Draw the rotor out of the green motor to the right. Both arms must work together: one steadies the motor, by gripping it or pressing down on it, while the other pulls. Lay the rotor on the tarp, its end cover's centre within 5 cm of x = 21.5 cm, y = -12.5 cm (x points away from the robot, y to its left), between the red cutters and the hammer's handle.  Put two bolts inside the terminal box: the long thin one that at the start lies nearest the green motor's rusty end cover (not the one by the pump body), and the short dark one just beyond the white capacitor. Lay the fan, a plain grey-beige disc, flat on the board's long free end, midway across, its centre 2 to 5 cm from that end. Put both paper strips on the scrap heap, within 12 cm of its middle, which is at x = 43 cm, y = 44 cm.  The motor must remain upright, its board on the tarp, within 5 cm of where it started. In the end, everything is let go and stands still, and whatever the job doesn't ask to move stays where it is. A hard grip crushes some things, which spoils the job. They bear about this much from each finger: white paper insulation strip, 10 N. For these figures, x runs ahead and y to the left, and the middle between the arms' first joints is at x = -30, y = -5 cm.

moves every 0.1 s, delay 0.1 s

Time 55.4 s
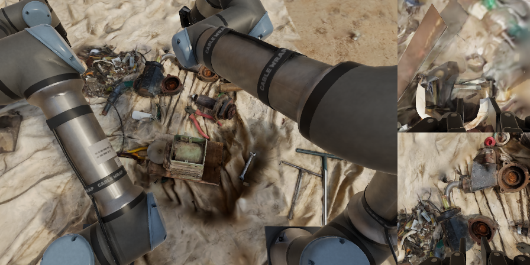C568 R494653394466591524575541448021 L363712419506598484465517592032

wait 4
L499492502
L498486503
L498477503
L498469504
L498458497
L499449490
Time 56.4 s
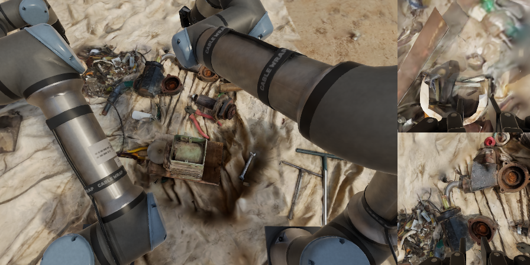C568 R494653394466591524575541448021 L362708420506598484465518592032

L500441482
L500436475
L500443476
L500451479
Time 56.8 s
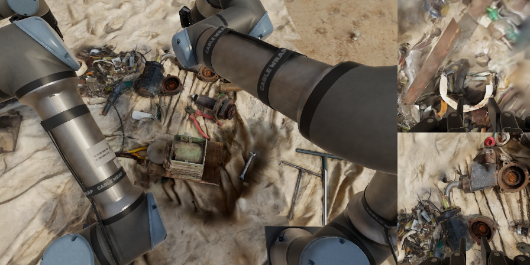C568 R494653394466591524575541448021 L363695416506598484465517592032

L500466485
L499479490
L499488494
L499494497
